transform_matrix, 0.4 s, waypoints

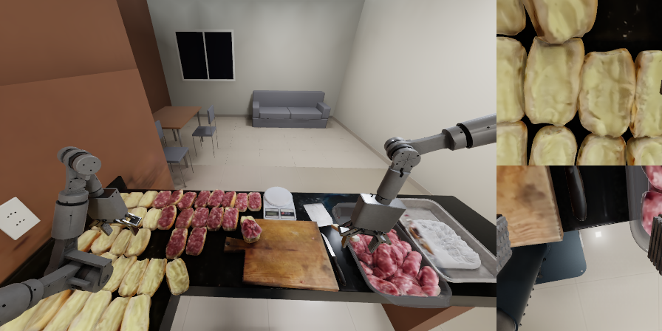R 364 -356 175, -5 1 -100, -22 -98 0, 71. L 428 442 159, 3 2 -100, 2 -100 -2, 81. Base. Camera 54 1 695, 83 -1 -55, -1 -100 0
right matrix: 0.975 -0.217 -0.051 0.364 -0.217 -0.976 0.013 -0.356 -0.053 -0.001 -0.999 0.175; gripper: 0.071
left matrix: 0.999 0.015 0.029 0.428 0.015 -1.000 0.023 0.442 0.029 -0.023 -0.999 0.159; gripper: 0.081
base: 0.000 0.000 0.000

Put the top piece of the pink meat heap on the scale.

right matrix: 0.867 -0.477 0.145 0.402 -0.469 -0.879 -0.083 -0.507 0.167 0.004 -0.986 0.137; gripper: 0.074
left matrix: 0.999 0.015 0.030 0.428 0.014 -1.000 0.022 0.442 0.030 -0.022 -0.999 0.159
base: 0.000 0.000 0.003
